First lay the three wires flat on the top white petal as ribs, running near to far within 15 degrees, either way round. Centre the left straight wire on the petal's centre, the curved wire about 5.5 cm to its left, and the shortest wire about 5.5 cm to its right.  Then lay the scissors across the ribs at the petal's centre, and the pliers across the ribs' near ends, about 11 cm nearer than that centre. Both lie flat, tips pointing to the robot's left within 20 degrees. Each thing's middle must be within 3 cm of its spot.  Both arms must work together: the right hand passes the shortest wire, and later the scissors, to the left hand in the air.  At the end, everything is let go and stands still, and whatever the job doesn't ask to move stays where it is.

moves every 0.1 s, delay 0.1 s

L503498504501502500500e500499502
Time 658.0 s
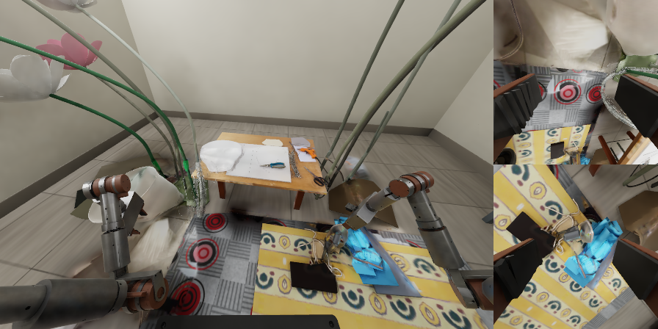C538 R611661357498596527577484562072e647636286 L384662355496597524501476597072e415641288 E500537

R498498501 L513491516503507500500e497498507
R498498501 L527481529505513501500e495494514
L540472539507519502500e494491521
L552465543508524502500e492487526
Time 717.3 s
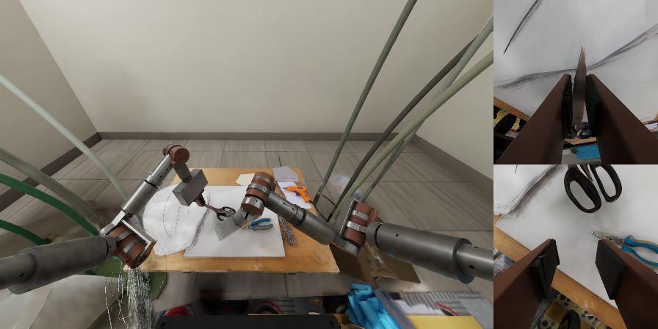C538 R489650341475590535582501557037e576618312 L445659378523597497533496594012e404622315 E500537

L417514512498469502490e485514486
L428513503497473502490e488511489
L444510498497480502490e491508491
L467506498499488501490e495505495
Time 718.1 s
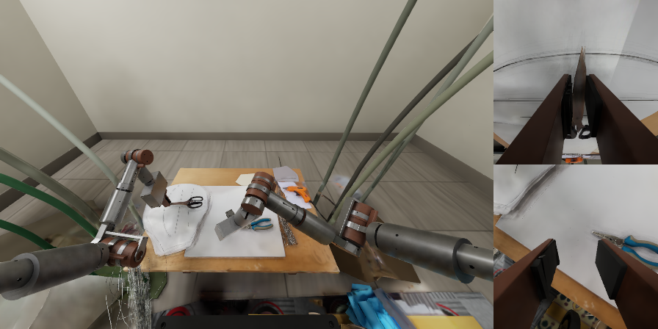C538 R489650341475590535582501557037e576618312 L406665381518598504483500599012e397629309 E500537

hold
L501506500
L500510500
L500508500
L500506500
L500506500
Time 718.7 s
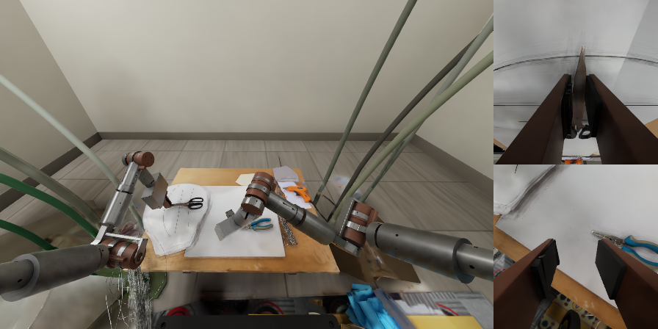C538 R489650341475590535582501557037e576618312 L406668381519598504482500598012e396630308 E500537

L500503499500501500523
L500500499500500500523
L500499500500500500511
hold
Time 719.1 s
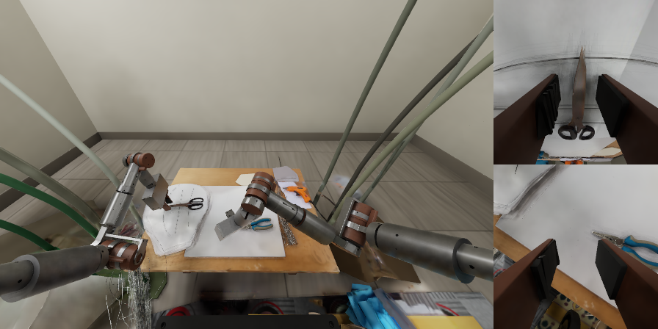C538 R489650341475590535582501557037e576618312 L406669381519598504483500599034e396630308 E500537

L500494500
L500488500
L500486501
L500487501
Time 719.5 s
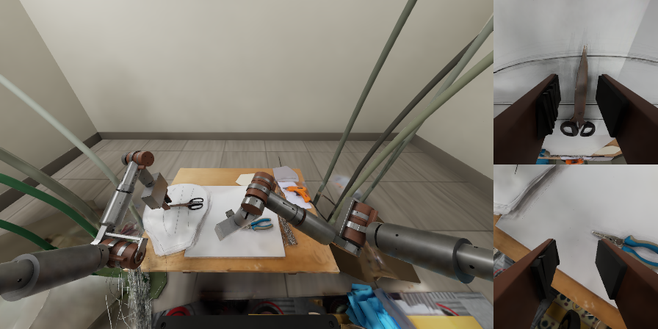C538 R489650341475590535582501557037e576618312 L406665380519598503483500599034e397629309 E500537

L500487500
L500487500
L500492501
L500497501
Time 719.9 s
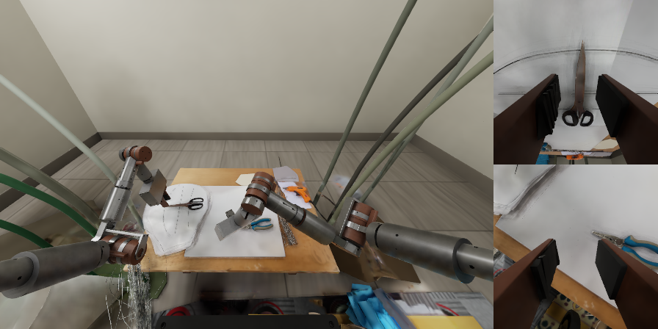C538 R489650341475590535582501557037e577618312 L406661381519598503483500599034e397627310 E500537

hold
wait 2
R509501505499501499500e505501502
R533504519496503498500e520505506
R563506534493506497500e539510509
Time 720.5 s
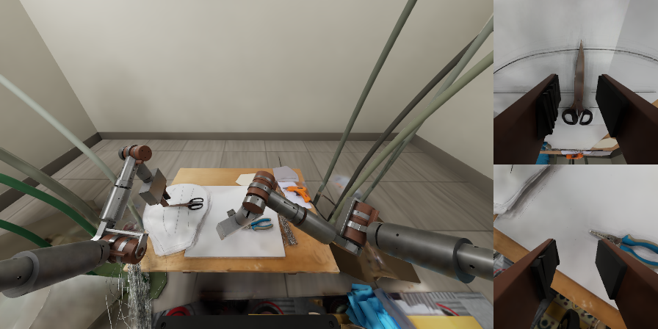C538 R492651343476591534583501556037e580619313 L406660380519598503483500599034e397627311 E500537

R590506543491509496500e555512510
R606502544492510497500e564511509
R611497540494510497500e567508506
R604493532495509496500e562503503
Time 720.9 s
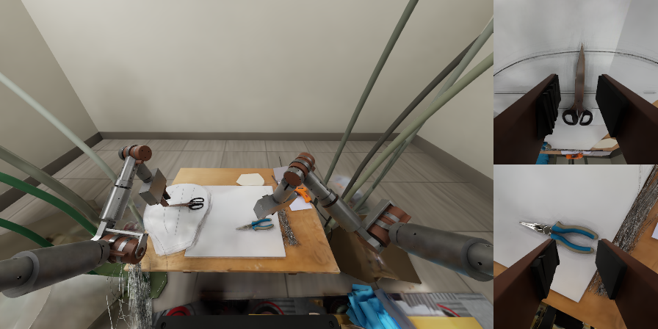C538 R535651362485596525589503545037e603622317 L406660381519598503483500599034e397627311 E500537

R585491522497507497500e550500501
R553493512499504498500e532500499
R521498504e513500499
R504500500
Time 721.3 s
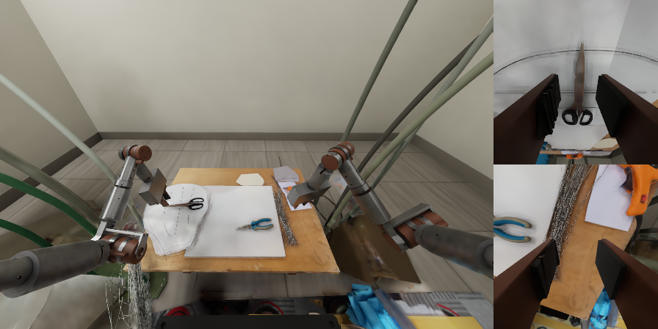C538 R559648369489597523592501538037e618623318 L407660381519598503483500599034e397627311 E500537

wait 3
L502500500500501501500e501500500
L505500501501504501500e502499501
L510500502502509500500e502499501
L516500503503513500500e503498502
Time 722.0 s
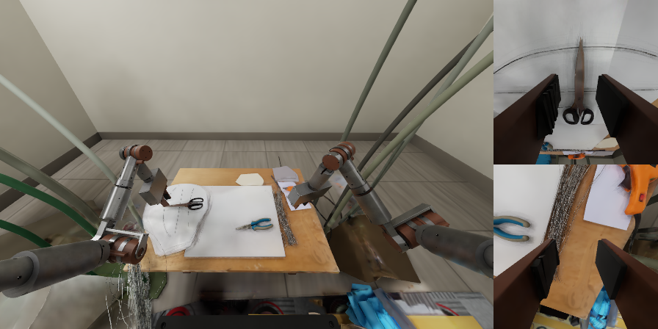C538 R559648369489597523592501539037e619623318 L408660381518598503489499599034e398627311 E500537

L522499504504517501500e505497503
L527499504504521501500e506496504
L530499504505524501500e507496504
L534498504506527501500e508496504
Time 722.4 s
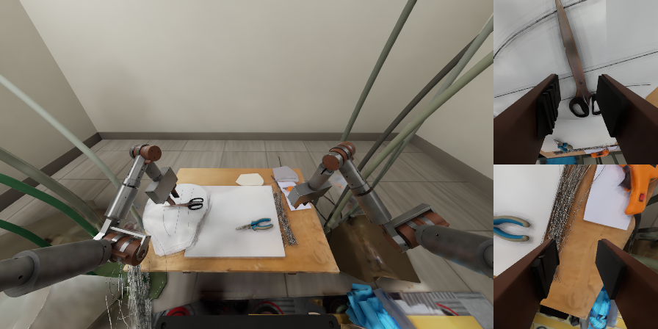C538 R559648369489597523592501539037e619623318 L417660383518598504515493599034e399626312 E500537

L538499502506530501500e509495505
L541499501507532502500e510495505
L543499499507534502500e511495505
L545499497507535502500e512494505
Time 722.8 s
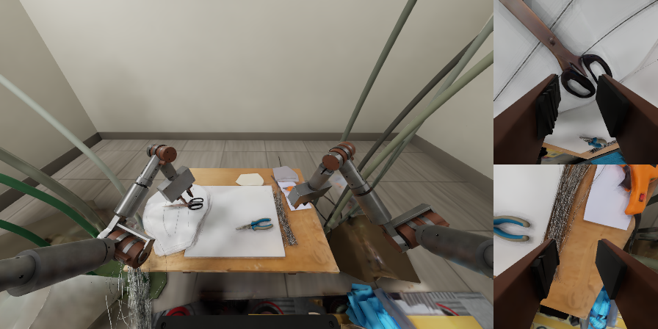C538 R559648369489597523592501539037e619623318 L434659384518598506558485580034e403624314 E500537

L547499495507536501500e512494504
L548500492507538501500e512494504
L548501490508538502500e513494504
L547502488508538502500e513494503
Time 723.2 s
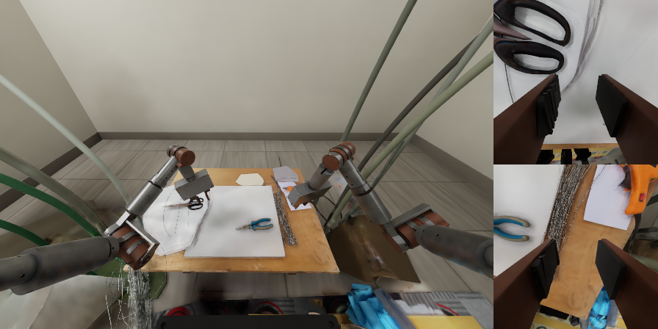C538 R559648369489597523592501539037e619623318 L454659382519598506592480535034e408621316 E500537

L546502485508538502500e513494503
L544502483507538502500e513493503
L542503482507537502500e514493503
L540504481507536502500e513493503
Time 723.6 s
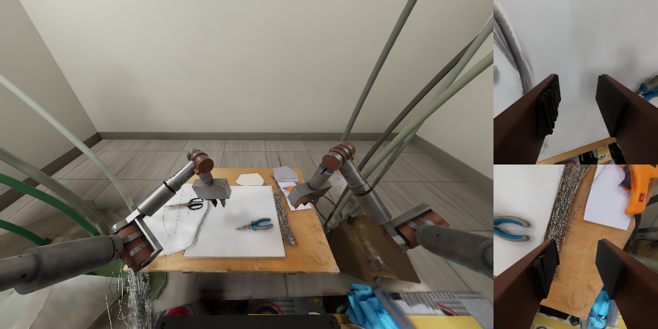C538 R559648369489597523592501539037e619623318 L476660376520598507594483470034e414618318 E500537

L538505480507535503500e513493503
L534505480506533503500e513493502
L531505480505531502500e512494501
L528505481505529502500e511495501
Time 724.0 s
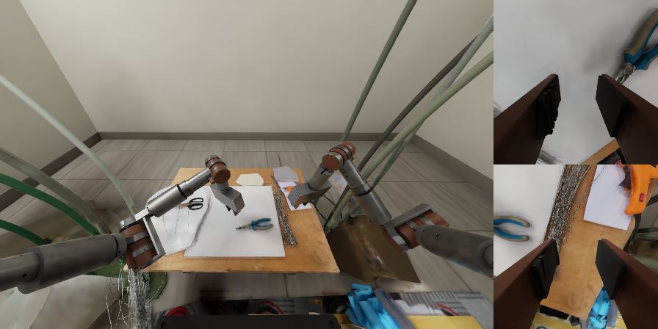C538 R559648369489597523592501539037e619623318 L492662367520598506567491426034e419615318 E500537

L525505481505527502500e510495501
L521505483504524501500e508496500
L517505485504520501500e507497500
L514504487503517502500e507497500
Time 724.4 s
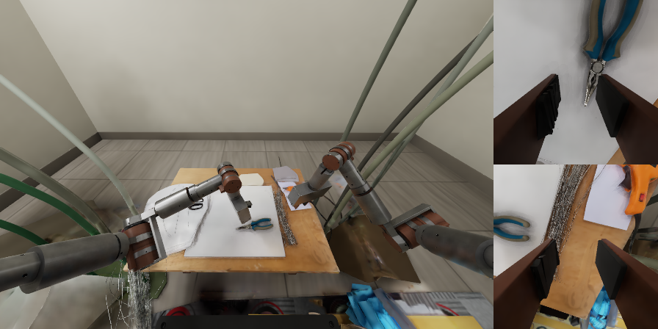C538 R559648369489597523592501539037e619623318 L500664361519598505540497408034e423614319 E500537

L511503489502514502500e506497500
L508502493502510500500e504498500
L505502496501506500500e501499500
L502501498e501499500
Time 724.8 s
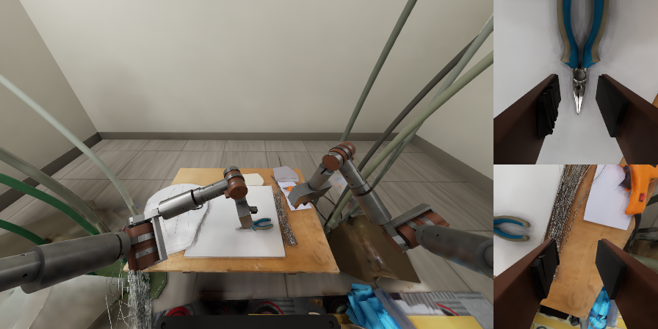C538 R559648369489597523592501539037e619623318 L505665357519598505522501402034e425613319 E500537

hold
hold
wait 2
L499506500
L499511499500499500500
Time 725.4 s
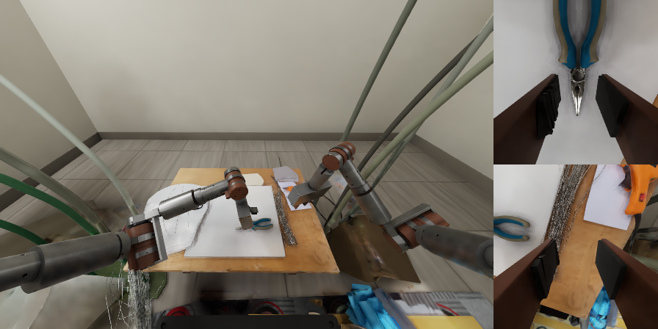C538 R559648369489597523592501539037e619623318 L505665357519598505521501402034e425613319 E500537

L499512499
L499512499
L499508500
L499505500
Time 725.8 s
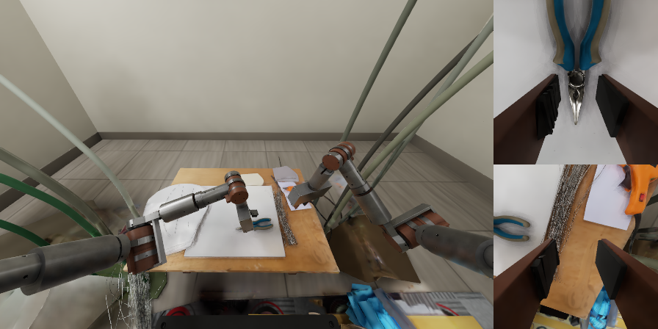C538 R559648369489597523592501539037e619623318 L505669356519598505522501402034e425614318 E500537

L500505500
L500505500
L500504500
L500502500
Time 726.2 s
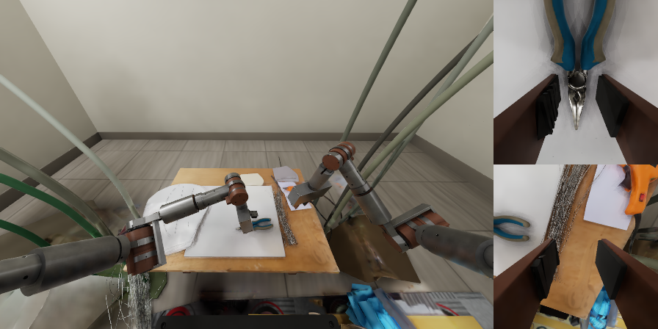C538 R559648369489597523592501539037e619623318 L505671356519598505522501402034e425615317 E500537

L500502500
L500501500500499500466
L499500500500499500466
L500500500500500500481
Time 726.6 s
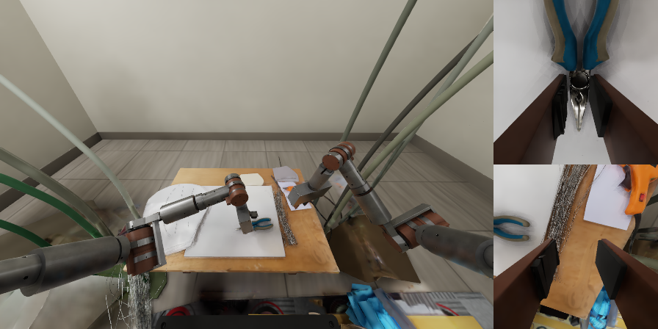C538 R559648369489597523592501539037e619623318 L505672356519598505523501403020e425615317 E500537

L500501500500500500481
L500500500500500500481
L500496500
L500492500
L498489500
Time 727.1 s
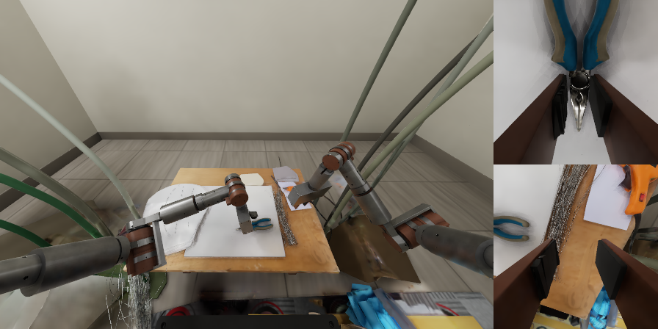C538 R559648369489597523592501539037e619623318 L504671356518598505522501403020e425615317 E500537

L498487499
L498492500
L496493500
L493490499
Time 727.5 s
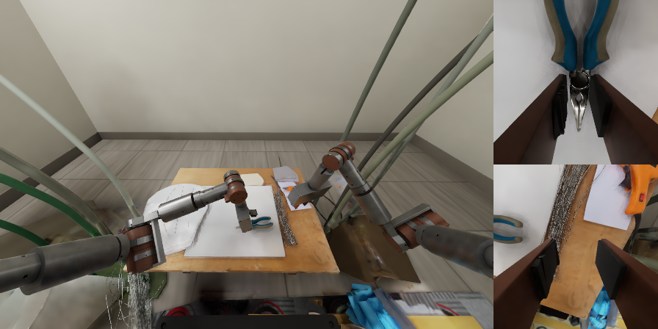C538 R559648369489597523592501539037e619623318 L504667356518598505522501402020e424614318 E500537

L496493500
L499498500
hold
hold
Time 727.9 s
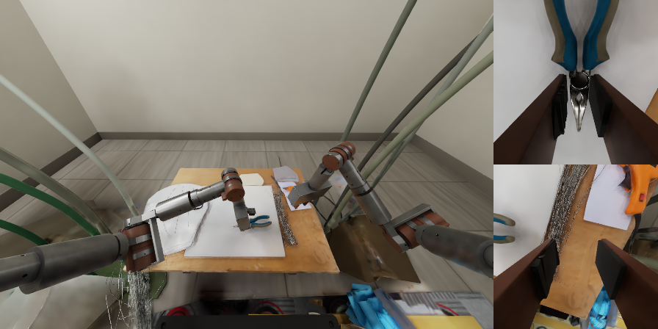C538 R559648369489597523592501539037e619623318 L502665355518598505522501402020e422615318 E500537

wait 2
L497500501e498503499
L487497503499502499490e492509496
L474494506499504497490e485517492
L459493510499504496490e478524488
L443494512499503497490e474528483
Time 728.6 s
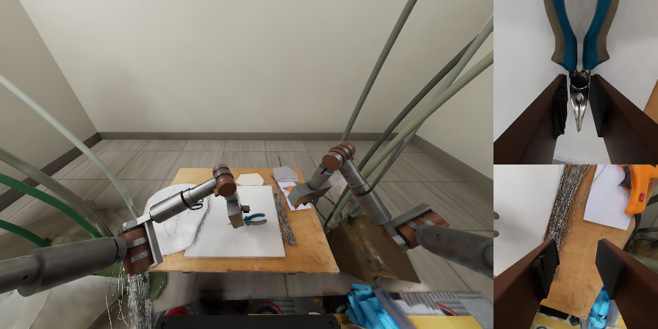C538 R559648369489597523592501539037e619623318 L494662357521598504518500402020e418619316 E500537

L428496512500502498490e471530479
L415499510500501498490e469531475
L407502504500500499490e469529473
L405503497501498501490e471526472
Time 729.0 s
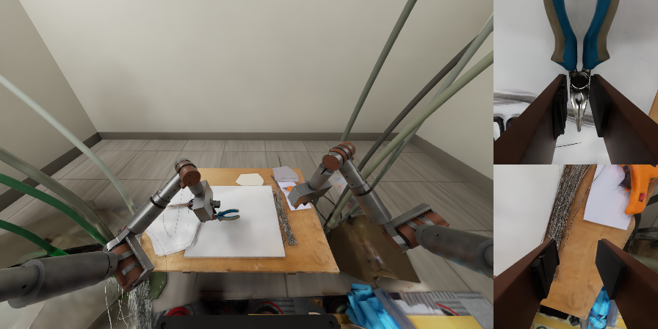C538 R559648369489597523592501539037e619623318 L462661361524597503513499401020e407631307 E500537

L409504490501497503490e474522473
L420504486500497503490e478518476
L439503486500498502490e483513481
L464502490e490508488
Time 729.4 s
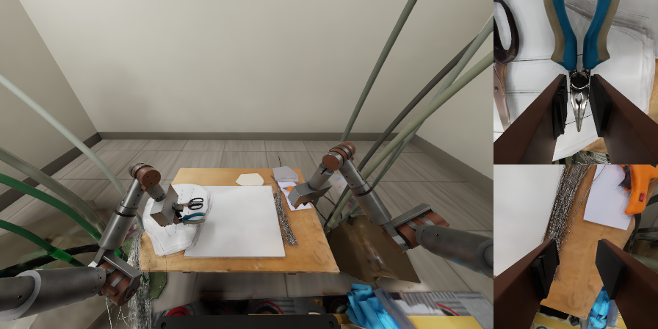C538 R559648368489597523592501539037e619623318 L426662356520598504516501401020e397639297 E500537

L487501495e496503495
L498500499
hold
hold
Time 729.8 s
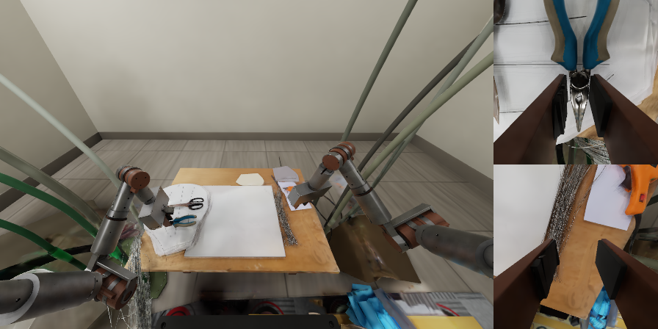C538 R559648368489597523592501539037e619623318 L419663354519598504517501401020e395641294 E500537

hold
L500505500
L500510500
L500512499
L499511500
L499507500
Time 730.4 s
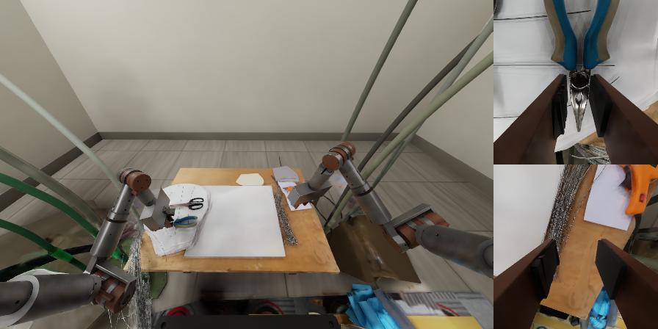C538 R559648368489597523592501539037e619623318 L419666354520598504517501402020e394642293 E500537

L500505500
L500505500e491500499
L500502500500500501515e490499500
L499500499500500501515
